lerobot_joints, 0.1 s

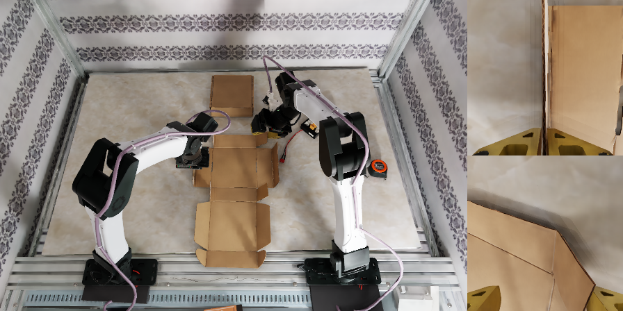R joints 14 130 103 -54 -29 12, 429 -101 56, 1 50 -86, 10 -86 -50, 49. L joints -31 108 71 -42 -10 -32, 328 118 42, 25 6 -97, -2 -100 -6, 1. Camera -179 -23 966, 50 1 -87, 0 -100 -2
{"right_j1.pos": 14.4, "right_j2.pos": 129.6, "right_j3.pos": 103.0, "right_j4.pos": -54.2, "right_j5.pos": -29.0, "right_j6.pos": 11.5, "right_grip.pos": 53, "left_j1.pos": -31.3, "left_j2.pos": 108.3, "left_j3.pos": 70.9, "left_j4.pos": -42.2, "left_j5.pos": -9.6, "left_j6.pos": -31.5, "left_grip.pos": 1}

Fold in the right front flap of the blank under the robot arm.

{"right_j1.pos": 15.8, "right_j2.pos": 132.2, "right_j3.pos": 104.6, "right_j4.pos": -53.1, "right_j5.pos": -26.1, "right_j6.pos": 14.3, "right_grip.pos": 53, "left_j1.pos": -31.3, "left_j2.pos": 108.3, "left_j3.pos": 70.9, "left_j4.pos": -42.2, "left_j5.pos": -9.6, "left_j6.pos": -31.5, "left_grip.pos": 0}
